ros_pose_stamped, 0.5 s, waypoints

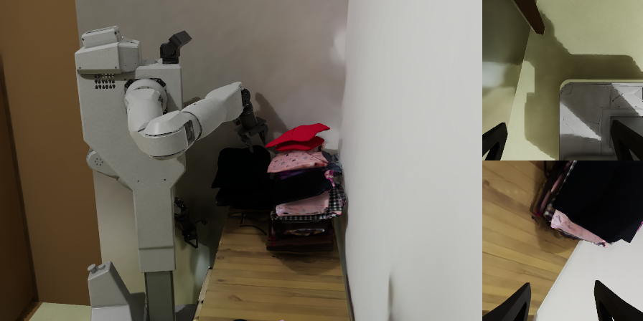R 401 -256 451, 34 12 -93, 88 31 36, 55. L 172 242 -208, 37 0 -93, 0 -100 0, 89. Base. Head -16 47. Camera 126 -1965 1026, 12 93 -34, 99 -12 0
right_pose: {position: {x: 0.4014, y: -0.2564, z: 0.4514}, orientation: {x: 0.570, y: 0.801, z: 0.151, w: 0.104}}
right_gripper: {position: 0.0545}
left_pose: {position: {x: 0.1718, y: 0.2418, z: -0.2081}, orientation: {x: -0.982, y: 0.000, z: -0.190, w: 0.001}}
left_gripper: {position: 0.0891}
base: {forward: 0.0000, left: 0.0000, turn_left: 0.000}
head: {pan: -0.273, tilt: 0.826}

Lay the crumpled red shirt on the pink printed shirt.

right_pose: {position: {x: 0.4028, y: -0.2533, z: 0.4528}, orientation: {x: 0.566, y: 0.803, z: 0.154, w: 0.106}}
right_gripper: {position: 0.0558}
left_pose: {position: {x: 0.1718, y: 0.2418, z: -0.2084}, orientation: {x: -0.982, y: 0.000, z: -0.190, w: 0.000}}
